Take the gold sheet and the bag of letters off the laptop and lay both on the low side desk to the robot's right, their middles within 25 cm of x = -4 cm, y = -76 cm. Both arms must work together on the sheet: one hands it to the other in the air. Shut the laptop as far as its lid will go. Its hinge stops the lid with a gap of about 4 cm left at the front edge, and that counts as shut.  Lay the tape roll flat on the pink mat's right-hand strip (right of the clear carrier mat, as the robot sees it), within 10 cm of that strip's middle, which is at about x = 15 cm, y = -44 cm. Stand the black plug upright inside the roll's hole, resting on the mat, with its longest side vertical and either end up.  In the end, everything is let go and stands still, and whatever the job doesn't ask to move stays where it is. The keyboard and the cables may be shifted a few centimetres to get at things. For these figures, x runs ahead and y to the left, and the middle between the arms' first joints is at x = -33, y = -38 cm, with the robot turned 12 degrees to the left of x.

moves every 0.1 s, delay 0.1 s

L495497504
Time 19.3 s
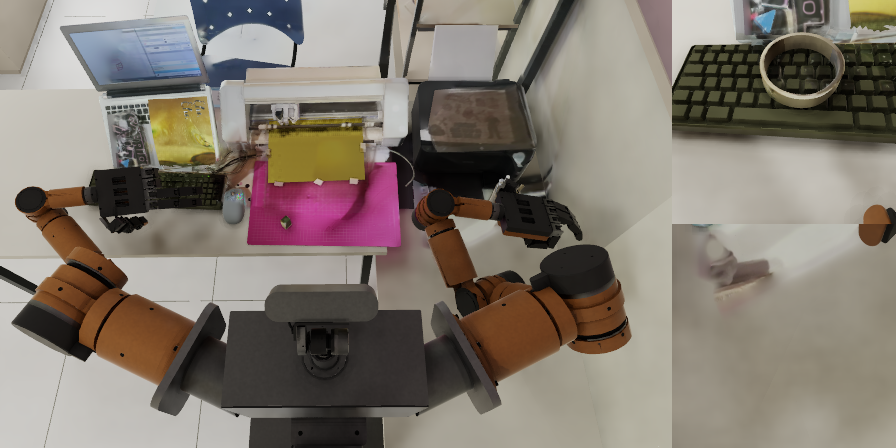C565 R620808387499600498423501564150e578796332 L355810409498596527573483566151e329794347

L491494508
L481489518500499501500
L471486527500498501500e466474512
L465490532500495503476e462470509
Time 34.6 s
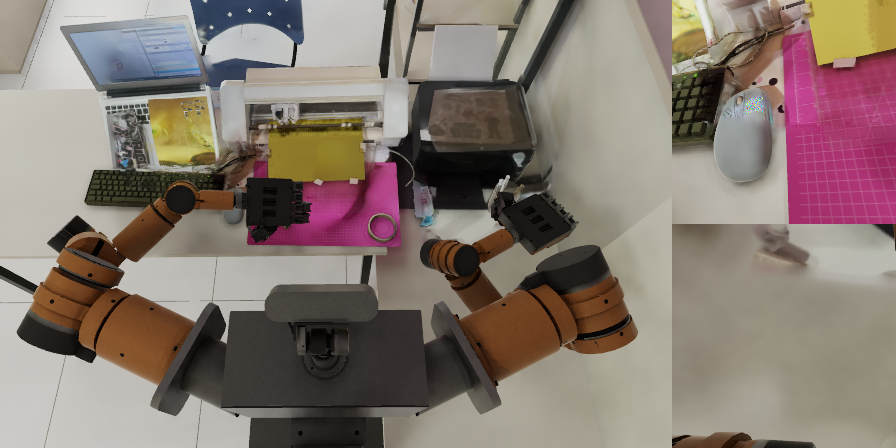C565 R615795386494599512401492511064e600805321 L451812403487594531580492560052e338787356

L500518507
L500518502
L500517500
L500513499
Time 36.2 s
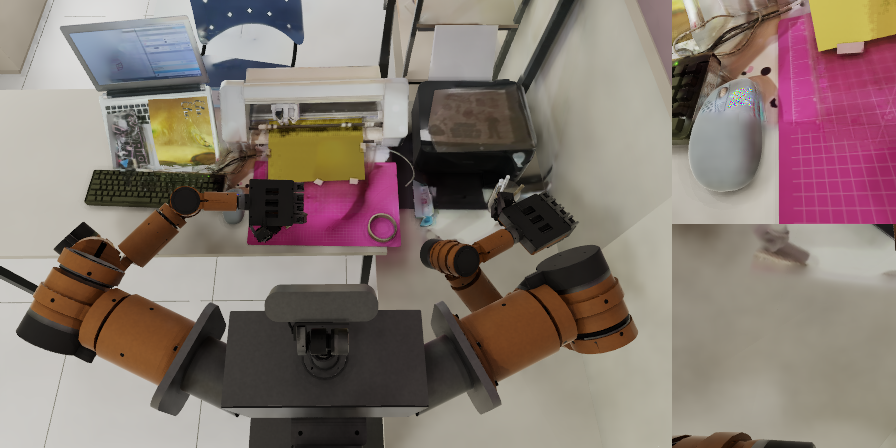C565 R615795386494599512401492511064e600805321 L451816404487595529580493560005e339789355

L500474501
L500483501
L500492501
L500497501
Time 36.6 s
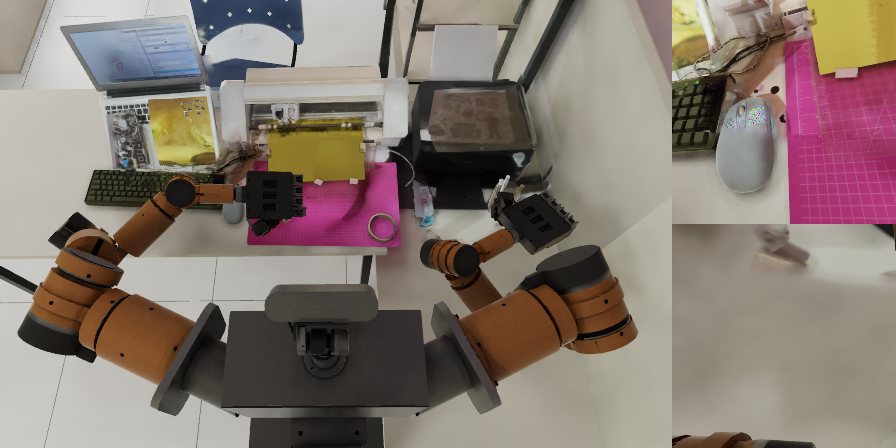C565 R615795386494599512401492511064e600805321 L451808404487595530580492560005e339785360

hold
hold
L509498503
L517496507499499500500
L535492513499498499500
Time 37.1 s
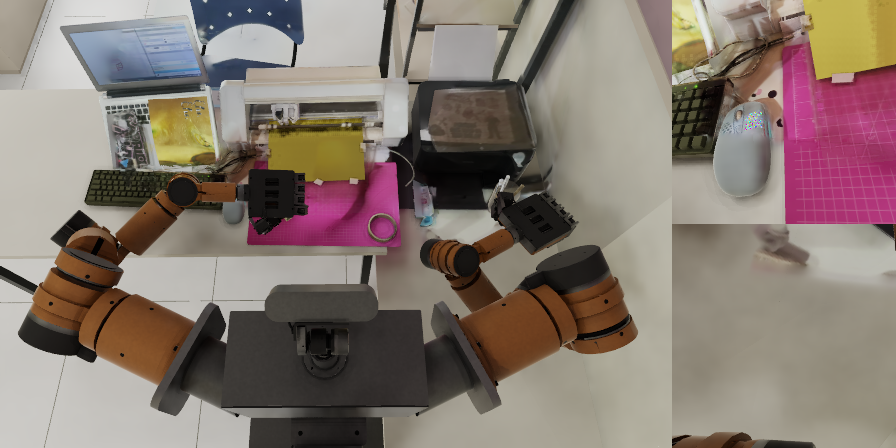C565 R615795386494599512401492511064e600805321 L455807406486595529579493561005e344784362

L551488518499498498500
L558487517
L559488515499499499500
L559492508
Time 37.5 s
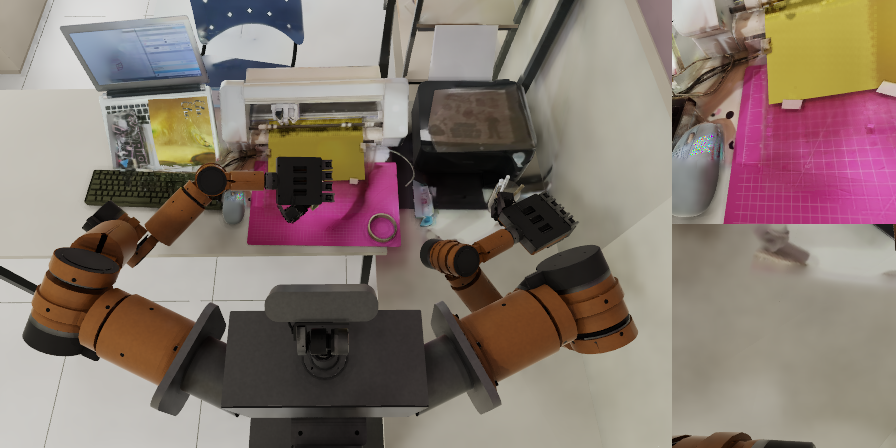C565 R615795386494599512401492511064e600805321 L477803414487595527577493563005e365782366

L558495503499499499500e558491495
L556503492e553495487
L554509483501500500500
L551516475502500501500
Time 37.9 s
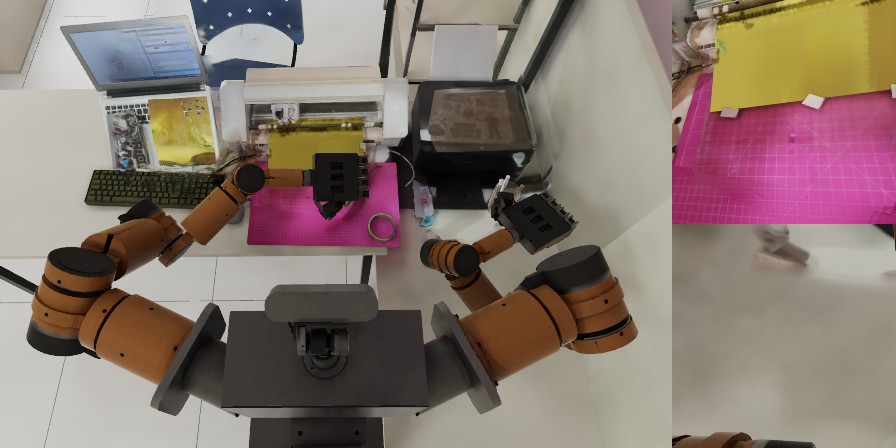C565 R615795386494599512401492511064e600805321 L501805412487595528577492564005e387779363

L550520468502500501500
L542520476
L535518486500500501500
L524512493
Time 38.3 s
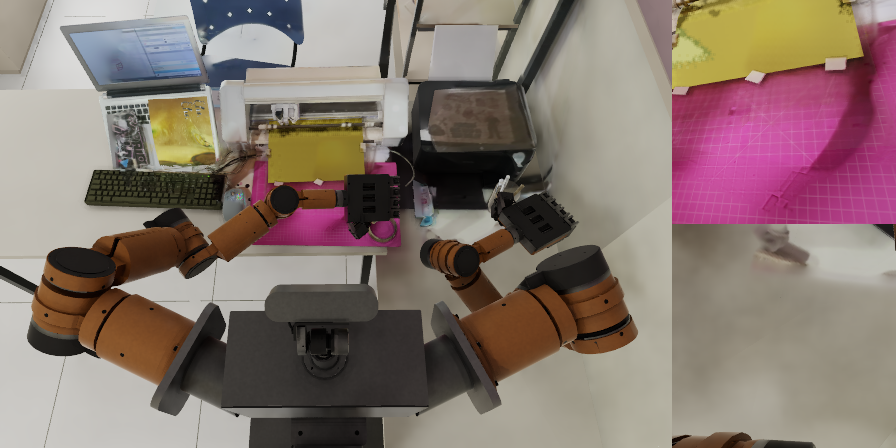C565 R615795386494599512401492511064e600805321 L519813404485594530576492564005e401776355

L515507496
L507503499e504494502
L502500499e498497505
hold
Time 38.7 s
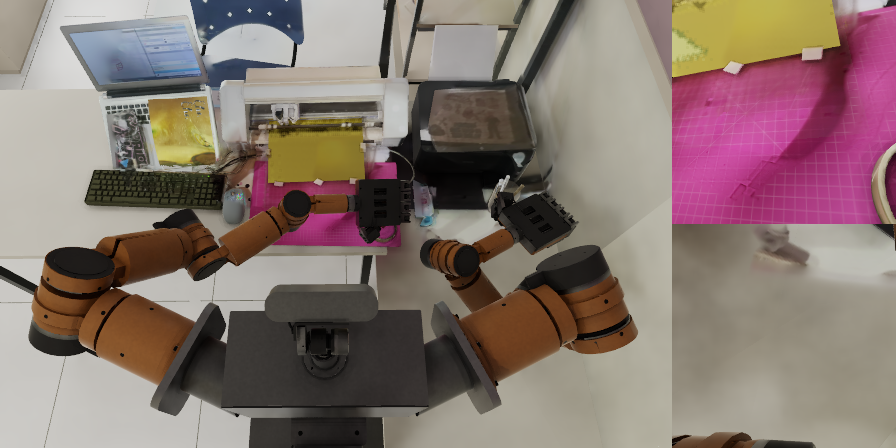C565 R615795386494599512401492511064e600805321 L523815403485594530576492564005e406773353

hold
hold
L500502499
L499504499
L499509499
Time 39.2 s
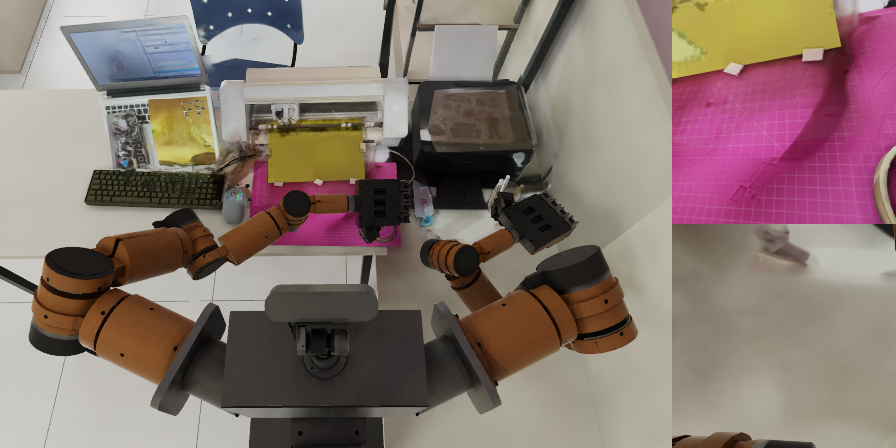C565 R615795386494599512401492511064e600805321 L523816403485594530577492564005e406773353

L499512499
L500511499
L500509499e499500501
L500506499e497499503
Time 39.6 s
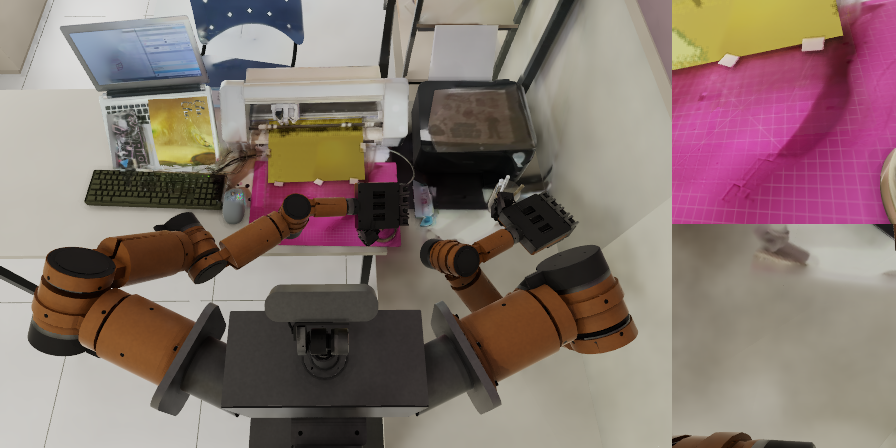C565 R615795386494599512401492511064e600805321 L523820402485594529576492564005e407774352

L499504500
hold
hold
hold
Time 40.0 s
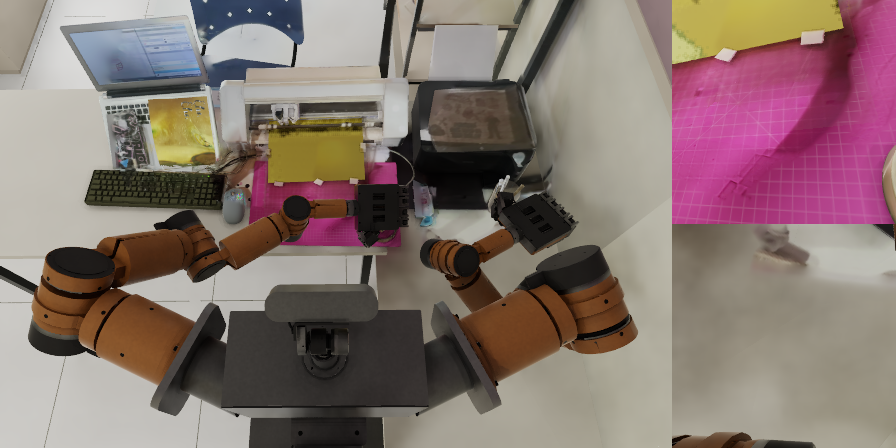C565 R615795386494599512401492511064e600805321 L523821402485594530576492564005e406774352

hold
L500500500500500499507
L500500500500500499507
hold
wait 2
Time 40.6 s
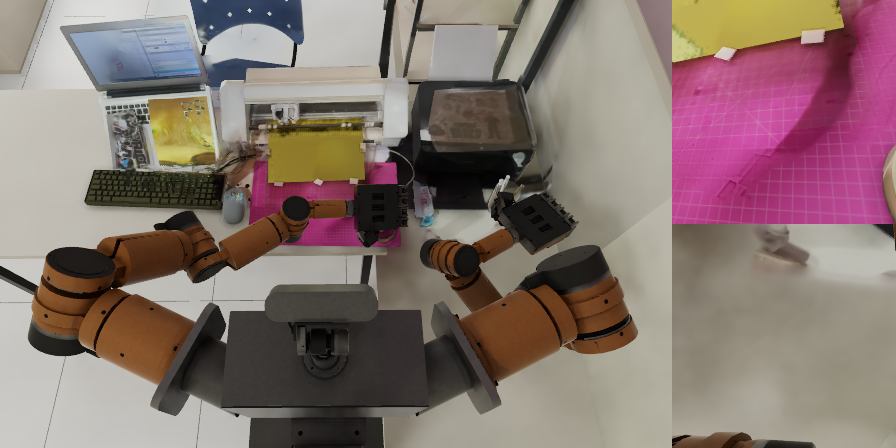C565 R615795386494599512401492511064e600805321 L523821402486594530576492564013e406774352

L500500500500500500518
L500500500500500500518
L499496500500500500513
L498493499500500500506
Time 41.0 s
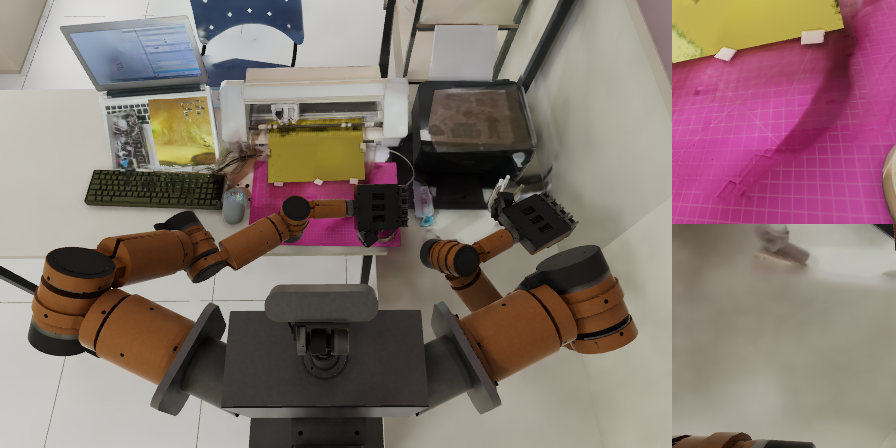C565 R615795386494599512401492511064e600805321 L522821402486595529576492564035e405774353

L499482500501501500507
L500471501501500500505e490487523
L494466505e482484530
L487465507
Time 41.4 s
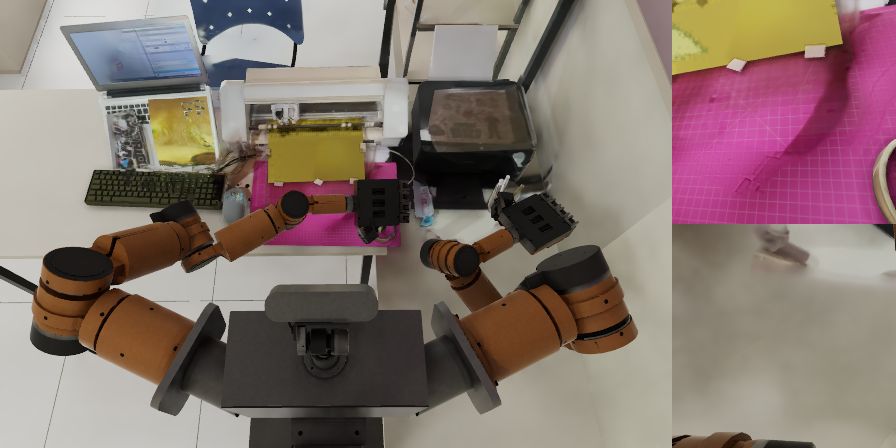C565 R615795386494599512401492511064e600805321 L521810402486595528576492564043e398772361

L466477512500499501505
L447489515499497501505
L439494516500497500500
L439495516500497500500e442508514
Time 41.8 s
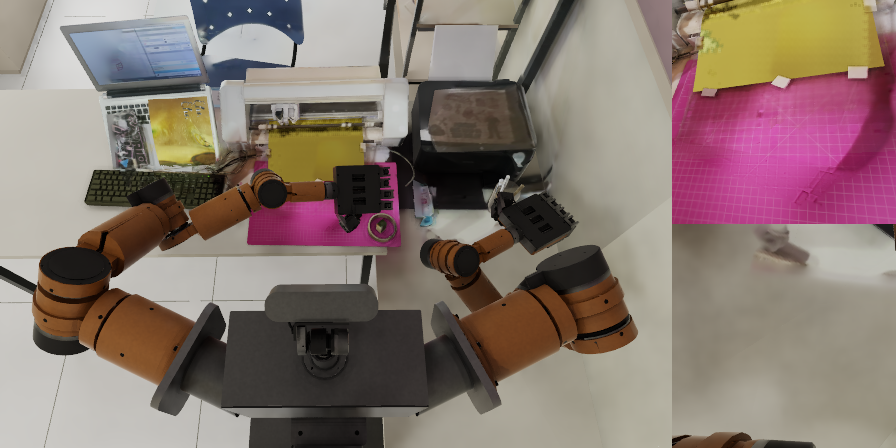C565 R615795386494599512401492511064e600805321 L502802406485595526574493567048e380769372

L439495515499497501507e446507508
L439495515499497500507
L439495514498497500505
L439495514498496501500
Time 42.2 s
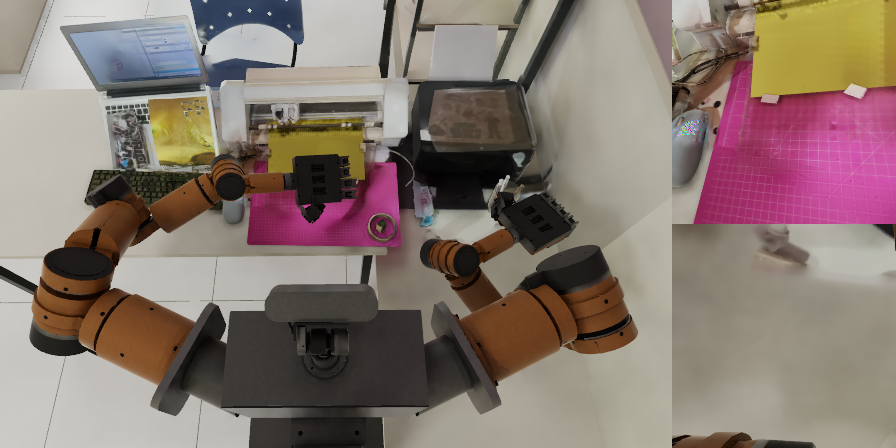C565 R615795386494599512401492511064e600805321 L476800412484596523571495570056e356770375

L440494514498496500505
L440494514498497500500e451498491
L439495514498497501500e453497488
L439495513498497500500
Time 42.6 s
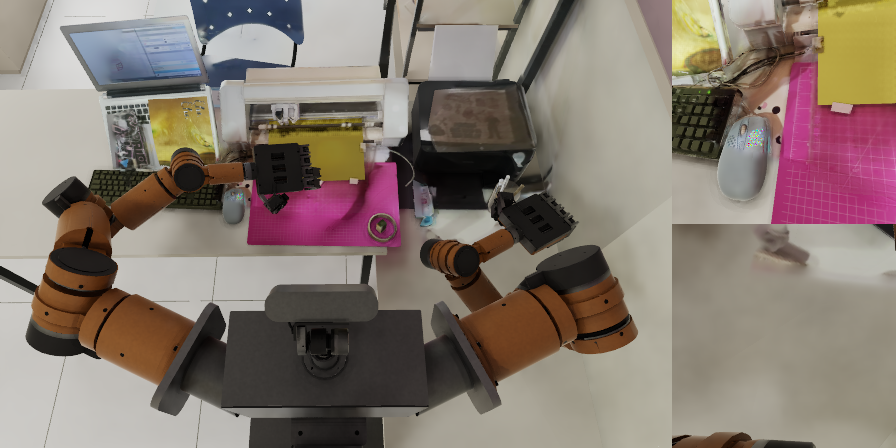C565 R615795386494599512401492511064e600805321 L451796418483597520568497573062e334767373

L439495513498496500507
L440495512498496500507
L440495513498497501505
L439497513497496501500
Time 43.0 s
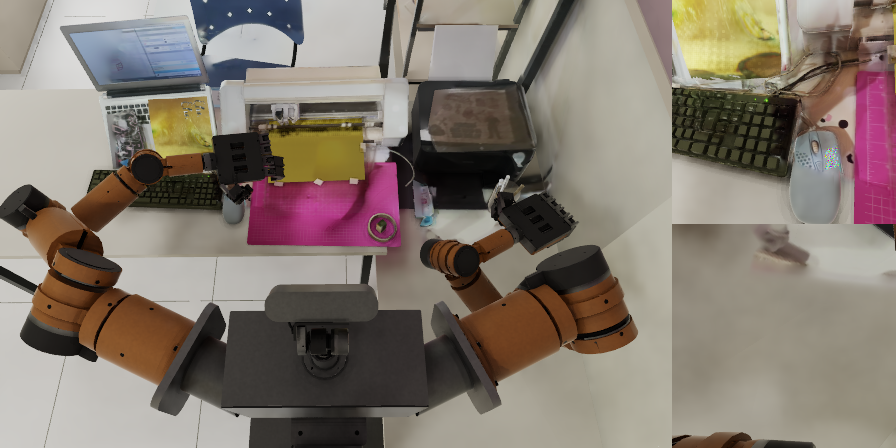C565 R615795386494599512401492511064e600805321 L425793423482597516565499576070e315762366

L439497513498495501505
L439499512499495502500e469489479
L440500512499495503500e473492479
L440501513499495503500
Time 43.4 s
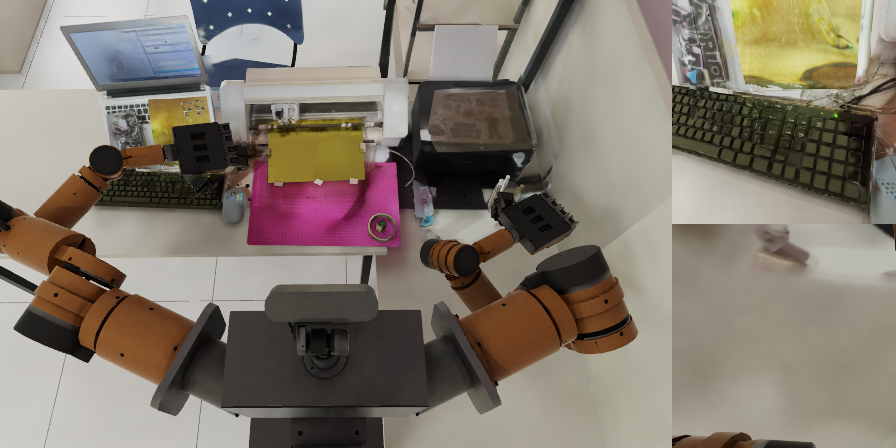C565 R615795386494599512401492511064e600805321 L399791429480597514559501581076e302757358

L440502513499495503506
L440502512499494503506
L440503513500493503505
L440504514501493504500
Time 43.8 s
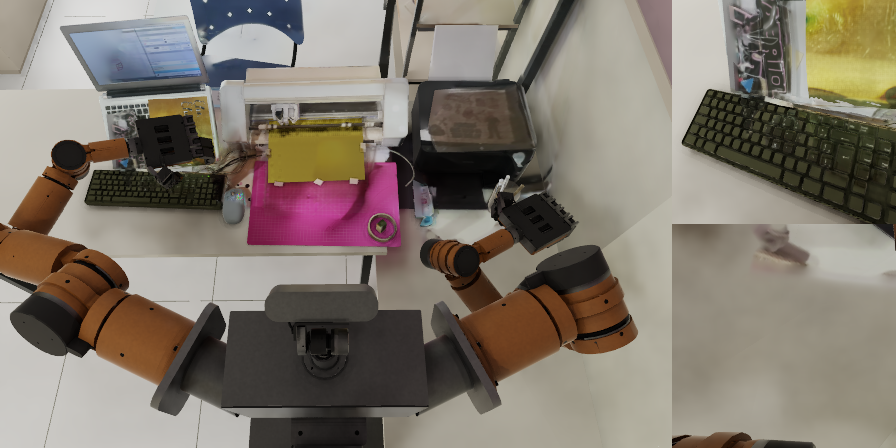C565 R615795386494599512401492511064e600805321 L373792434474596512552504585084e295757350

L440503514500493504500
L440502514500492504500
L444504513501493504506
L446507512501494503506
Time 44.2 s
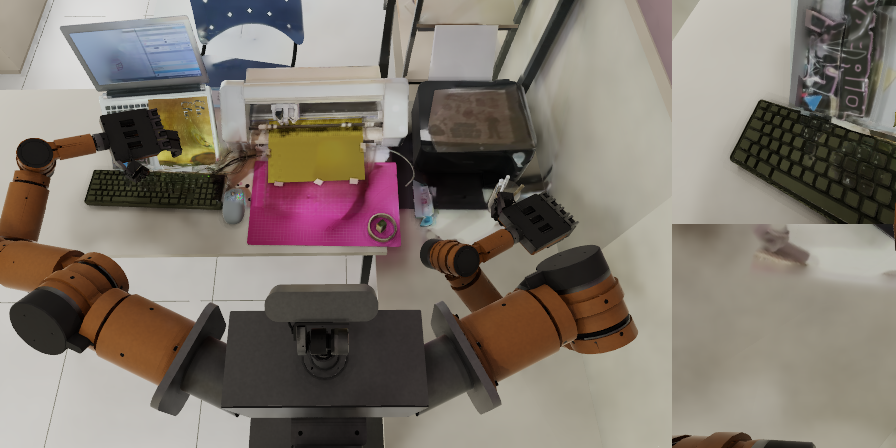C565 R615795386494599512401492511064e600805321 L347793440467594510543506590089e294760346

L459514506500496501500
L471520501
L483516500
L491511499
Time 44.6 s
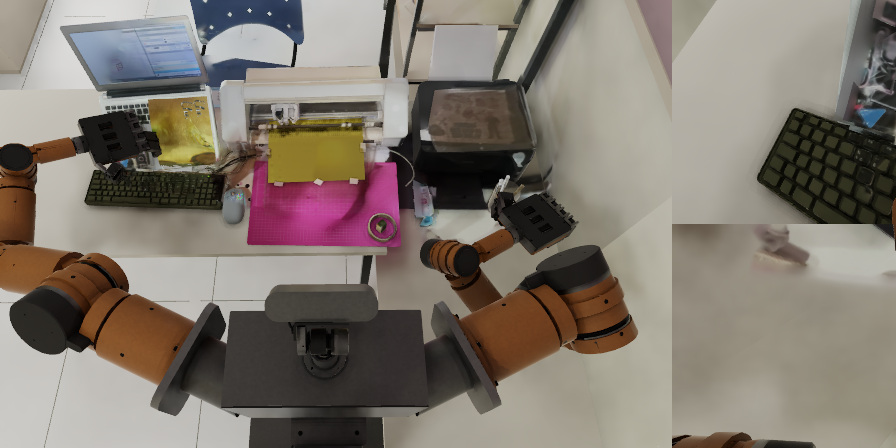C565 R615795386494599512401492511064e600805321 L334800442465593509539506592091e294762344

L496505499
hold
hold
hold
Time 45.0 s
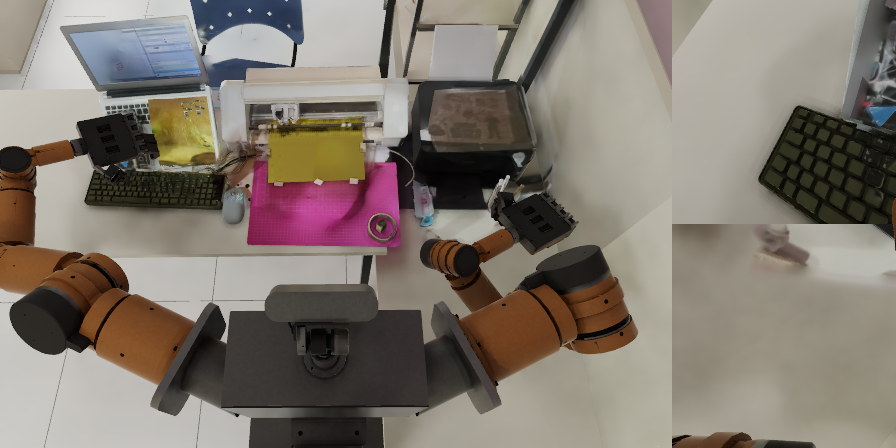C565 R615795386494599512401492511064e600805321 L333801441466594509539506592091e294762344

hold
L500503503500499501500
L500505506
L500508508
L500510510499500501500
L497507507
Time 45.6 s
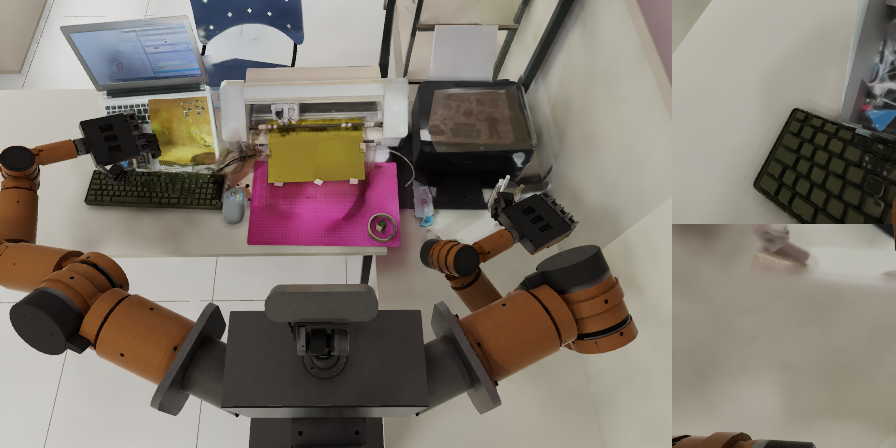C565 R615795386494599512401492511064e600805321 L333805445464593508538507592091e294761345

L494504504
L489503501
L485501500
L484500499
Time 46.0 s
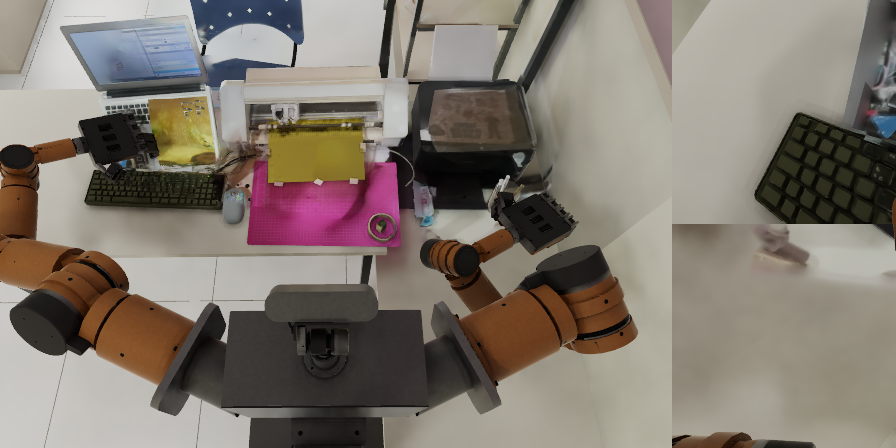C565 R615795386494599512401492511064e600805321 L328806446464593508539507592091e295760347

L484501499
L485501499
L485500499
L489500499
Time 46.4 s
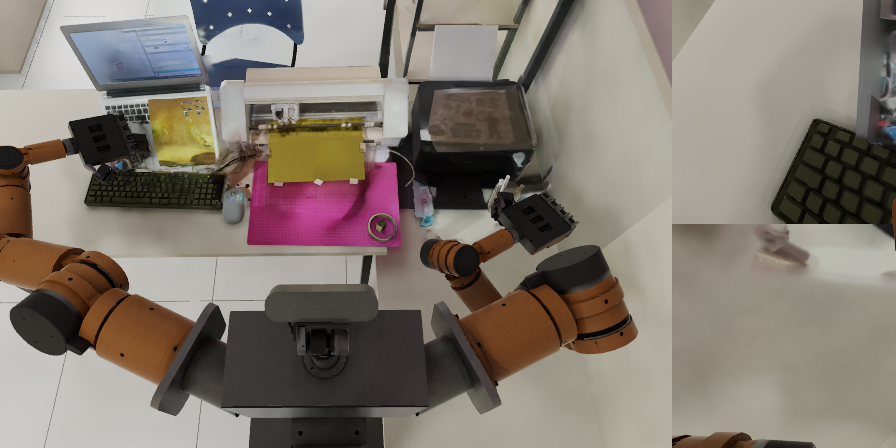C565 R615795386494599512401492511064e600805321 L321806445464593508539507592091e295759347

L494500500
L498500500
hold
hold
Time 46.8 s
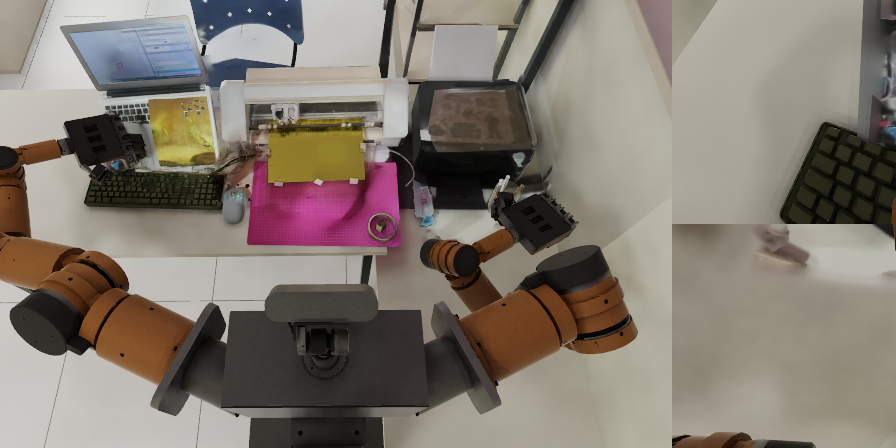C565 R615795386494599512401492511064e600805321 L320806445464593508539507592091e294759347

hold
L500496497
L501492493
L501487489500499498500
L501482486499497496500
L495485492498493492500
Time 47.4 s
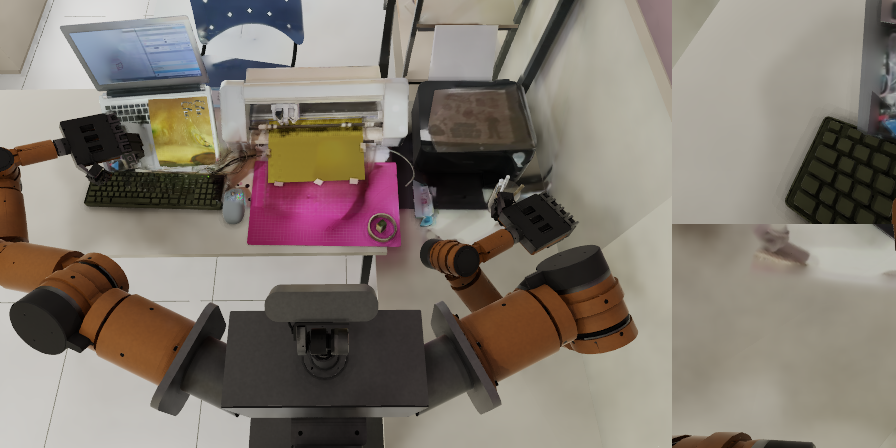C565 R615795386494599512401492511064e600805321 L321800440467594506536507593091e293761344

L490488500497489489500
L487491506496486485491
L485493510496485483491
L485494511495484482495
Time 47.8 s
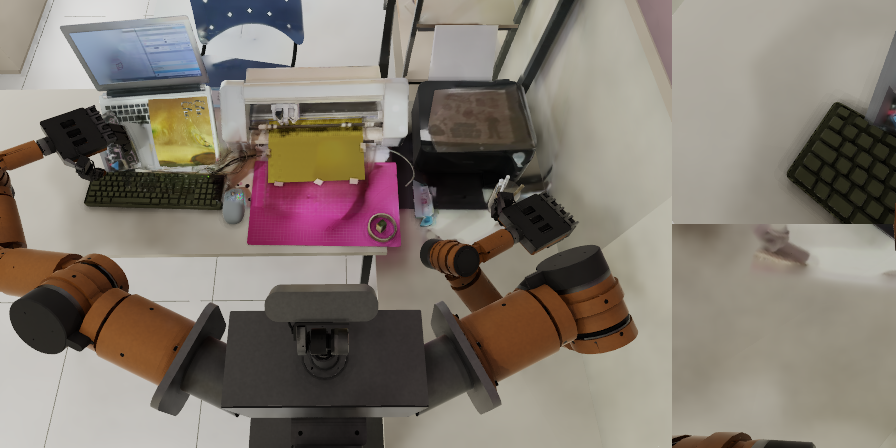C565 R615795386494599512401492511064e600805321 L316796442488599496519507598081e294764342

L484494511495483482500
L484494511496483482495e510514503
L484494511496484482500e511515504
L485493513496484482495
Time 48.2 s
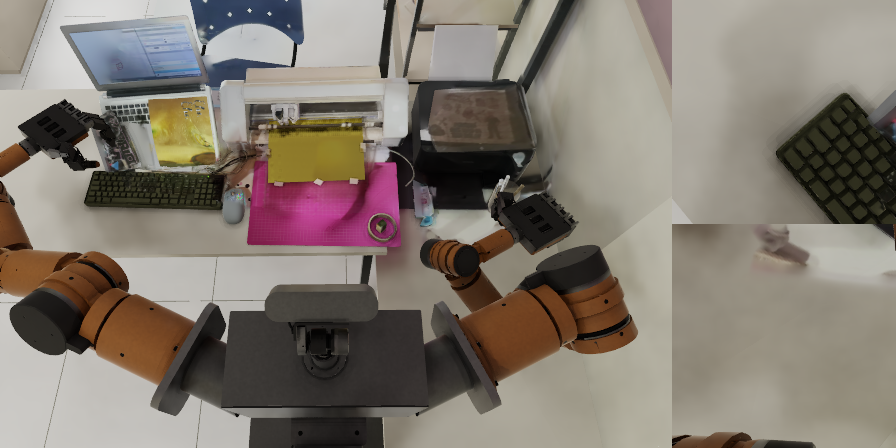C565 R615795386494599512401492511064e600805321 L308793447518598489496512599071e297768343

L484494512495484483500
L484495511495483482494
L484495511496483482500
L484495511496484483495
